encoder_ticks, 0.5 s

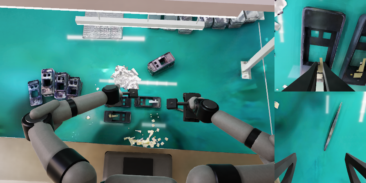R joints -49 72 -70 -130 -2 45 -54, 340 -189 122, 0 8 -100, 100 2 0, 75. L joints -51 39 -78 -101 8 58 -40, 386 140 33, 0 0 -100, -99 -16 0, 9. Camera 76 19 1169, 31 1 -95, 7 -100 1
1487,2862,1249,572,2022,2559,1437,75,1464,2490,1160,903,2140,2703,1590,9

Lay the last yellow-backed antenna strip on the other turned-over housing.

1487,2862,1249,572,2022,2559,1437,76,1466,2486,1161,908,2138,2702,1592,3
